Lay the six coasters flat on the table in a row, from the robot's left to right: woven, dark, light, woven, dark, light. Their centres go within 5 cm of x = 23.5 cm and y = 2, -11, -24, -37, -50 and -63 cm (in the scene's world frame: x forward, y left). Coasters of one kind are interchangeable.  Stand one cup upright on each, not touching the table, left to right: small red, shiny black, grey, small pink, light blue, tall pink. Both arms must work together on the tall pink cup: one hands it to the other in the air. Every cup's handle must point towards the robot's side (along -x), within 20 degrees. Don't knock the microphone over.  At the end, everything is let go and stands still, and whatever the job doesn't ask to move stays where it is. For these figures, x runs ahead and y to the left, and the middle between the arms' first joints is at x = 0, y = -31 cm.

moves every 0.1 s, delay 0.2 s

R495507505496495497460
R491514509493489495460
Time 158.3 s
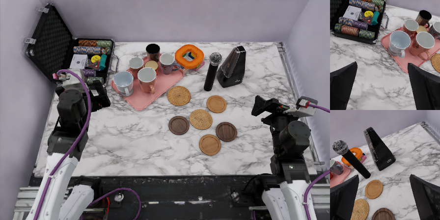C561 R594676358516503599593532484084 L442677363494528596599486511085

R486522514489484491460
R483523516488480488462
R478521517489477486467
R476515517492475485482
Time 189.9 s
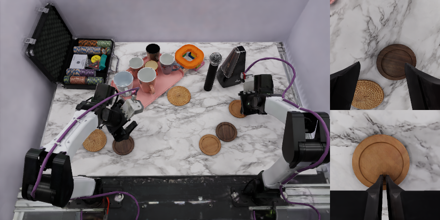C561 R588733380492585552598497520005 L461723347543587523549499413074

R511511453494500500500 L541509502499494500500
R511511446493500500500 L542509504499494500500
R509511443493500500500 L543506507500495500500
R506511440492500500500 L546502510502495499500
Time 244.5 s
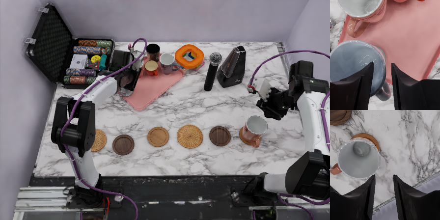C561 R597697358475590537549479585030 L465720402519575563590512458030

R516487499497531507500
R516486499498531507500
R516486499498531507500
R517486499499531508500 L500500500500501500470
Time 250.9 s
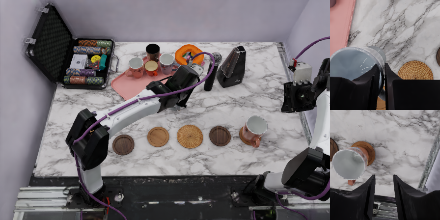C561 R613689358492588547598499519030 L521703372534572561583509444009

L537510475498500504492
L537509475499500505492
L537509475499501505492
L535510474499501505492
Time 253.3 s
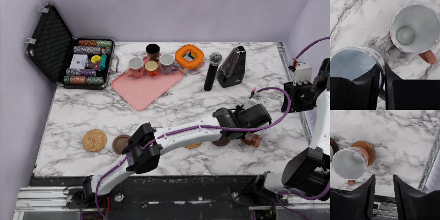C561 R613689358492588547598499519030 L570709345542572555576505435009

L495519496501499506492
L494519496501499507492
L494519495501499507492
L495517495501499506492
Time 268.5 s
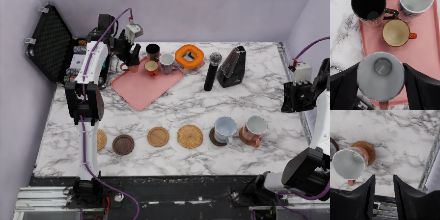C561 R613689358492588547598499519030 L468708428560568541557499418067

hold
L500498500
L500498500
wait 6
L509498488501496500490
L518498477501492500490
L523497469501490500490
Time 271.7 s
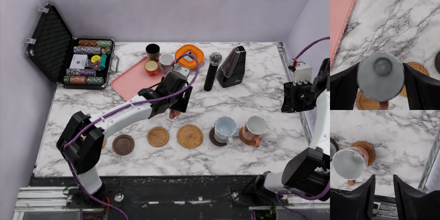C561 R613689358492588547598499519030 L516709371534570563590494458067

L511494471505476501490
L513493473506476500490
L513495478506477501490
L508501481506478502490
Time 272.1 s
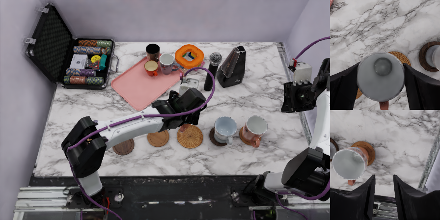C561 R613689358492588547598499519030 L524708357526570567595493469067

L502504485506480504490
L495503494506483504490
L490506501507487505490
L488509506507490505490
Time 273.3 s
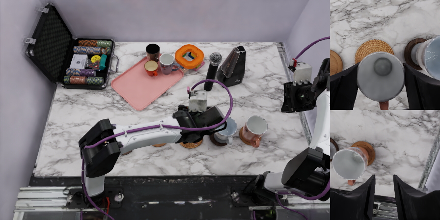C561 R613689358492588547598499519030 L532712348516570569599491487067

L490509506508495505490
L490507506508495505490
L490507506507495506490
L489508505507495506490
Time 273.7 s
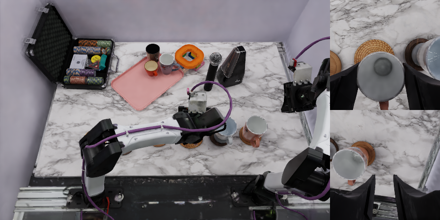C561 R613689358492588547598499519030 L533713348516570570599490487067

L489507505506495506490
L490504505506496505490
L493499506505496503490
L495496505504497501490
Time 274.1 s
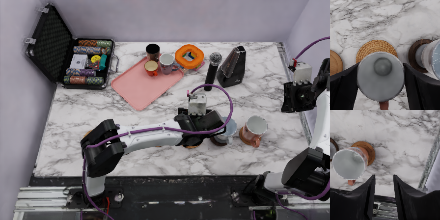C561 R613689358492588547598499519030 L531715348513569572599494489067

L498496504503498500490
L499498502
hold
hold
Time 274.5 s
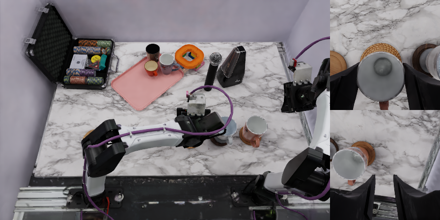C561 R613689358492588547598499519030 L530715350509566575600496492067

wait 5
L501506499498501502490
L500514499497501504490
L500518499497501505490
L500521499497501506490
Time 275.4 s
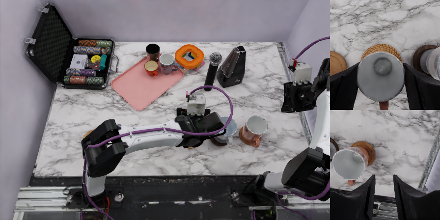C561 R613689358492588547598499519030 L530716350509566575600496492067

L500516499497501505490
L500509499498501503490
L501504499
L501502499
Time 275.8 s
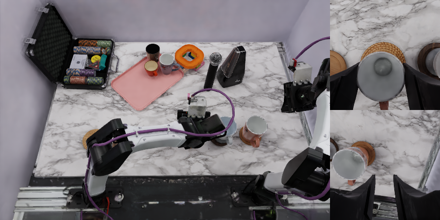C561 R613689358492588547598499519030 L529720350506567574600500492067

L501502499499501501517
L501502499499501501518
L501502499499500501517
L500502499
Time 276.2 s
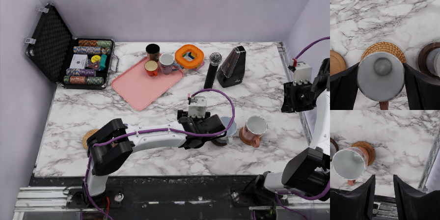C561 R613689358492588547598499519030 L529721350506567574600500492074

hold
hold
hold
L500479499501501496500
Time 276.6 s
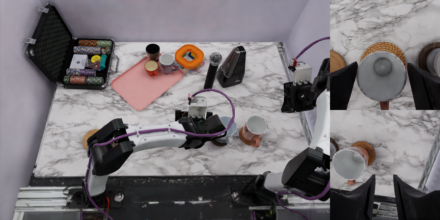C561 R613689358492588547598499519030 L529721350506567574600501492083

L499459499503501490500
L496445509506499487500
L492432520509497483500
L488446533510494487500
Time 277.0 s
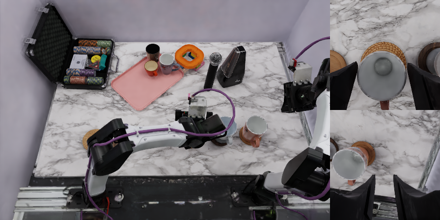C561 R613689358492588547598499519030 L530719350506567574600499492083

L485466545510492492500
L484482551509491496500
L484490552509491499500
L486493552509491500500
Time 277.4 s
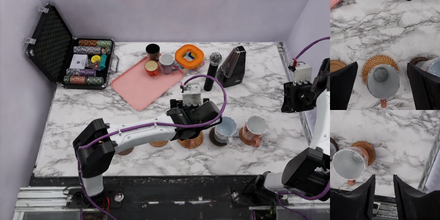C561 R613689358492588547598499519030 L527706358510561579599489496083

L487495552510492501500
L486495553510492501500
L485493553510491501500
L486491554510491500500
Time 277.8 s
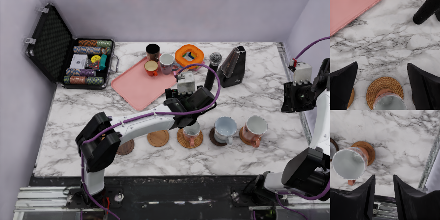C561 R613689358492588547598499519030 L523707372502556583599490504083

L485491554511491500500
L484491553511491501500
L483492553510491502500
L484491553510491502500
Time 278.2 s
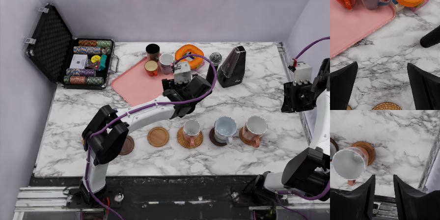C561 R613689358492588547598499519030 L519708386494551586599491512083

L483491553510490502500
L482492552510490502500
L481492552510490502500
L480493552509491502500
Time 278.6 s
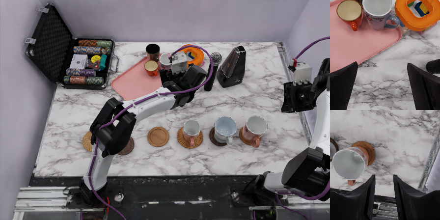C561 R613689358492588547598499519030 L516708401485545588598493520083

L480492551509491503500
L480492551509490503500
L479492550509490503500
L480493547508491503500
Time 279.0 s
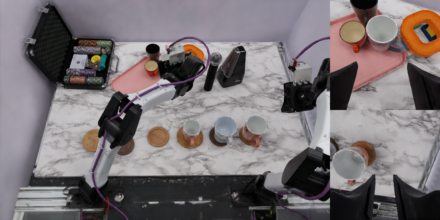C561 R613689358492588547598499519030 L511709416477539589596494528083

L482494535506493503500
L483493530506494503500
L485493525505495503500
L488492525506495502500
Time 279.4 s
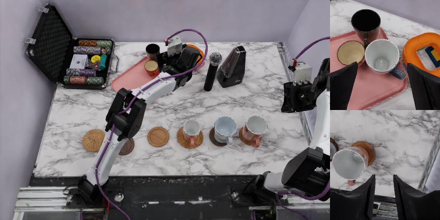C561 R613689358492588547598499519030 L508710429469533589594495535083

L487493523505495501500
L486494520504495501500
L486494517503496501500
L487495515503496501500
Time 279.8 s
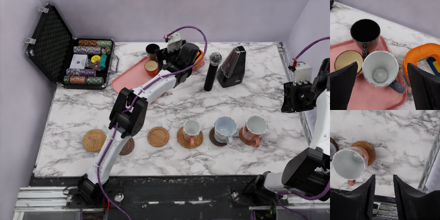C561 R613689358492588547598499519030 L507710435465529589593496537083

L487497513502496502500
L488499513501497502500
L488500513501497502500
L488500510500497502500
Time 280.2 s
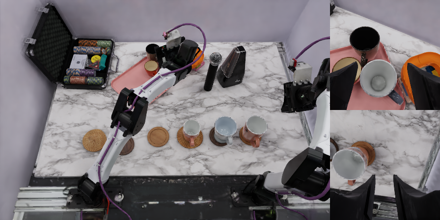C561 R613689358492588547598499519030 L506709439463527589592494540083

L488499507500497502500
L489499504
L489498503
L490498503
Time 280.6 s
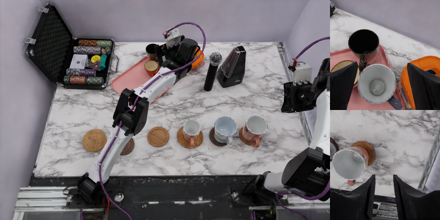C561 R613689358492588547598499519030 L505709441462526589591495541083

L490499504
L491498503
L493499503
L497499502
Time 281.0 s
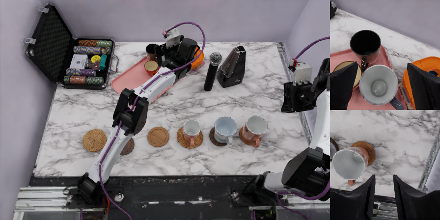C561 R613689358492588547598499519030 L504709442461526588591496542083

hold
L503499500
L503499499
L503499499
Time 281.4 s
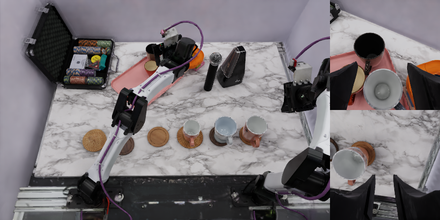C561 R613689358492588547598499519030 L502709442459526588590497543083

L503499500
L503499500
L502499500
hold
L501505500500501500500
L501512499499501501500
L501518499497501502500
L500526497495501503500
L500530497494500504500
L500535496494500504500
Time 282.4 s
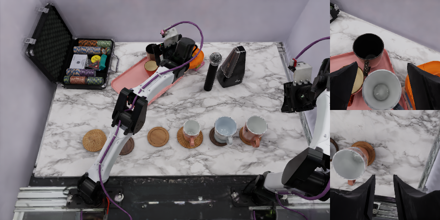C561 R613689358492588547598499519030 L502709443460525588590496543083

L500535496494500504500
L500531496494500504500
L500523496495500503500
L500518496496500502500
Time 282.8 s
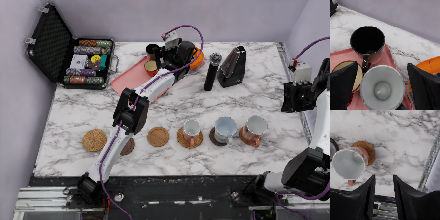C561 R613689358492588547598499519030 L502715443459527587590499543083

L500513496497500502500
L500509496497500502500
L500509496497500502500
L500509496497500502500
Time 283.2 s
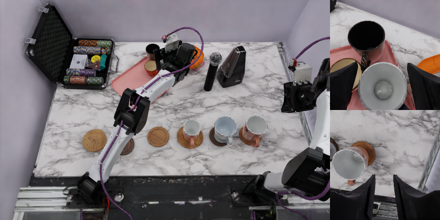C561 R613689358492588547598499519030 L502718442459528587590501543083

L500509496498500501460
L500508496498500501460
L500507497498500501460
L500508497498501501460
L500508497498501501460
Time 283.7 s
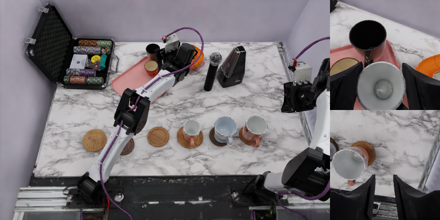C561 R613689358492588547598499519030 L502718442458528587590501543066

L500507497498501501460
L501502498498502500490
L501497498498502500490
L500475498501502498490
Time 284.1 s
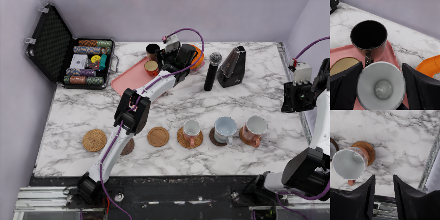C561 R613689358492588547598499519030 L502718442457526586590501544066

L500453498504502496490
L500454498504502496490
L500455499505502495490
L501454501507501494490
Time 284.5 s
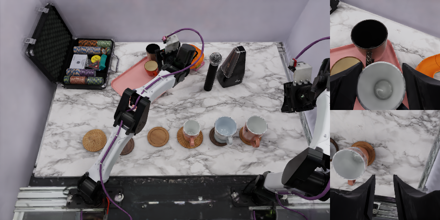C561 R613689358492588547598499519030 L501718441458528586590502543066

L501454502508501494490
L502454503509500494490
L502454503509500493490
L502454504509500493490
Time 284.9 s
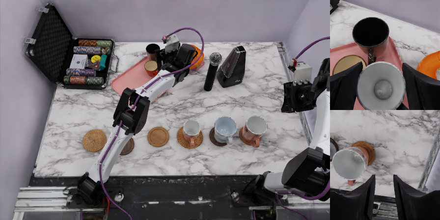C561 R613689358492588547598499519030 L501718440458530586590504542066

L502456504509500493490
L501464504509499494490
L501477504507499496490
L501491504504499497490
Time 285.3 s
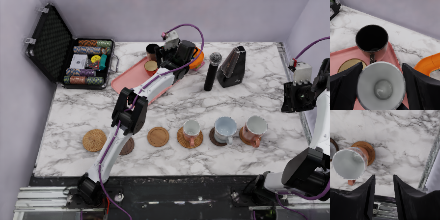C561 R613689358492588547598499519030 L501711440460528587591501542066

L501501504
L500505503
L500508502
L499514501
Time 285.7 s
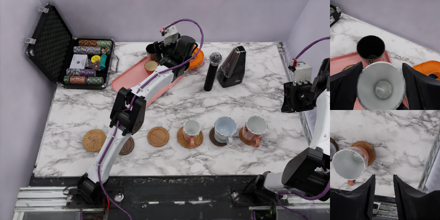C561 R613689358492588547598499519030 L502704441461525589591495542066

L499515500498500502490
L499515500498500502490
L499515500498500502490
L499515500497500503490
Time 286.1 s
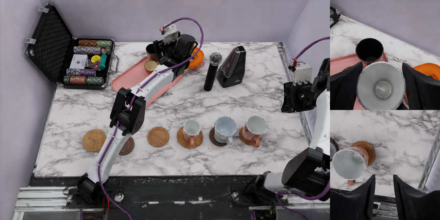C561 R613689358492588547598499519030 L502703442461524589591493542066

L498515499497500503490
L498514499497500503490
L498509499
L499502500
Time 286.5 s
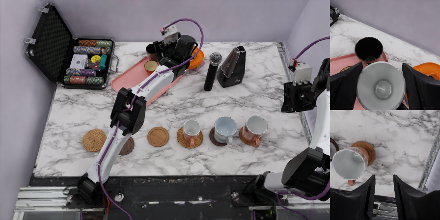C561 R613689358492588547598499519030 L502705442461525589591494542066

L500498500
L500497500
L500497500
L500497500
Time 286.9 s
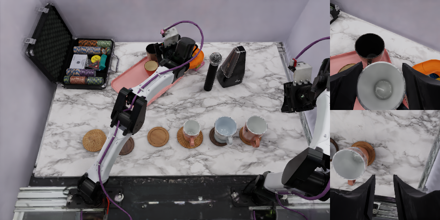C561 R613689358492588547598499519030 L502707441461525588591496542066

L500497500
L500497500
L499497500
L500498500
L500498500
L500495485500505500490
L500493471500511500490
L500490463500514500490
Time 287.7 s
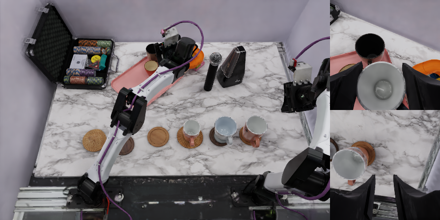C561 R613689358492588547598499519030 L502708441460525588591496542066

L508466461505519496490
L516445464511522492490
L517447462510523492490
L518454460509524493490
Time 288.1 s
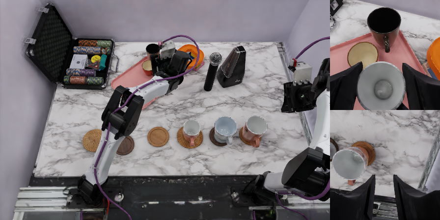C561 R613689358492588547598499519030 L497716428467531589594506533066

L518462460507524494490
L516470458506525495490
L516474457505525496490
L516474456506526496490
